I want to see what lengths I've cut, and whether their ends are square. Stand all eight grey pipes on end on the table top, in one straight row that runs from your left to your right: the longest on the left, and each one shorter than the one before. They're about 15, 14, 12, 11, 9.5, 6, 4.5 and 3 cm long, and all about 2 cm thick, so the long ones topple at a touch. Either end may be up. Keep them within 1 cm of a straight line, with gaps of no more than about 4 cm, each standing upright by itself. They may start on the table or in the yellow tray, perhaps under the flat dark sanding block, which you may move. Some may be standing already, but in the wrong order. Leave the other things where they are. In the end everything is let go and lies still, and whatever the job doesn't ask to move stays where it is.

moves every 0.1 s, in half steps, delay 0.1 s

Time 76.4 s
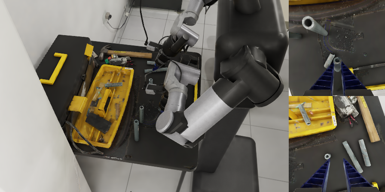C552 R516749498448584517530500595037e578661539 L523753430472595510532500595019e529683361

R531516558507488525500 L469494557510528520490e481486520
R532520560507488525500 L469496557510528520490e482486518
R528524561507490525500 L469498557510528522490
R528530563507490523500 L475500557512528521490
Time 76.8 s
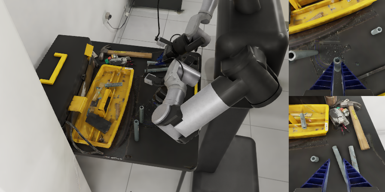C552 R520750510429569515521500598037e593658543 L516752442460589524551499586019e526681364

R523532558504492522500 L479502556514528521490
R520536557506492521500 L480506554516526520490
R512534540504494515500 L483510551516524520490
R509534531503496510500 L487512548516524520490
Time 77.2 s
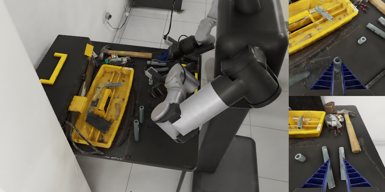C552 R523756521418555512514500599037e603659542 L511752455454577543568499574019e526681365

R499524519500496508500e516524485 L493518548520524519490e524520491
R503522516501498504500e515520487 L497520549522522519490e531526491
R501514512 L501526541520520517490
R500510506501500502500 L503526539521520517490
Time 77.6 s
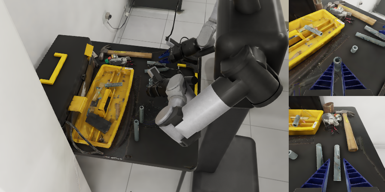C552 R523761525415551511512499599037e606663540 L509755466452561563580500560018e530684363

R500504500 L501522518511512509490
L501522512510510505490
L503516526517514510490
L501524516512510507490
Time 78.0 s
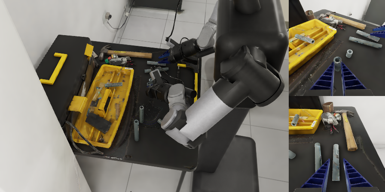C552 R524762525414550511512499599037e606664539 L509758472456548576586500551018e535688363

L498516509506504505490
L497512505506504505490
L500512508509508504490
L499516502507506502490
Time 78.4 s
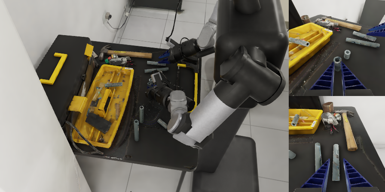C552 R524762525414550511512499599037e606664539 L510761475459541581589500545018e541692364

L498514501505504503490
L499512502505504503490
L497512503505504503490
L497512505505504503490
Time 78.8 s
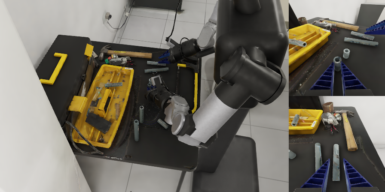C552 R524762525414550511512499599037e606664539 L510763475461536585591500541018e544693365

L499508504
L501504502
hold
L501504498
